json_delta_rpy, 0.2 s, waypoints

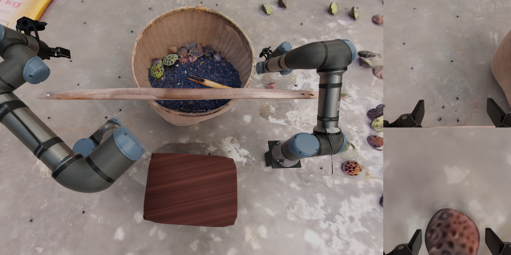R 701 -550 25, 16 15 -98, 67 -74 0, 87. L 374 579 619, 47 0 -88, 1 -100 1, 88. Camera -227 19 1324, 34 -1 -94, -3 -100 0

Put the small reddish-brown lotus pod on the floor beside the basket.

{"right": {"position": {"x": -6.6, "y": -7.3, "z": 62.9}, "rotation": {"roll": 0.1, "pitch": 0.0, "yaw": 0.1}}}
